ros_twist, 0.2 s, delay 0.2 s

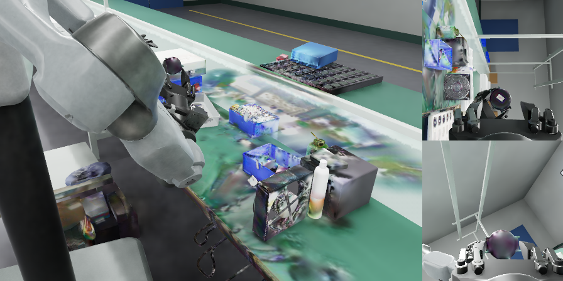R 395 13 260, 22 90 37, 87 0 -50, 54. L 372 113 262, 42 -91 0, 0 1 100, 63. Camera 162 -858 530, 32 82 -47, 93 -36 0

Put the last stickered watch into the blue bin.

right_twist: {linear: {x: 0.042, y: -0.041, z: -0.036}, angular: {x: -0.37, y: 0.14, z: -0.09}}
right_gripper: {position: 0.033}
left_twist: {linear: {x: 0.000, y: 0.000, z: 0.000}, angular: {x: 0.00, y: 0.00, z: 0.00}}
left_gripper: {position: 0.062}
